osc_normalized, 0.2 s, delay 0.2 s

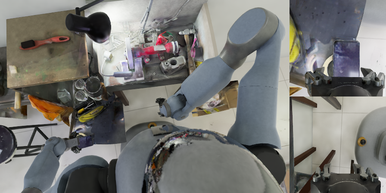R 228 -36 290, 15 19 -97, -98 -10 -17, 55. L 93 495 64, 2 -5 -100, -99 -12 -1, 91. Camera 117 52 1249, 19 -2 -98, -13 -99 0

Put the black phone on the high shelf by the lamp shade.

[0.000, 0.000, 0.000, 0.000, 0.000, 0.000, -0.08, 0.004, 0.001, -0.002, 0.000, 0.000, 0.000, -0.84]
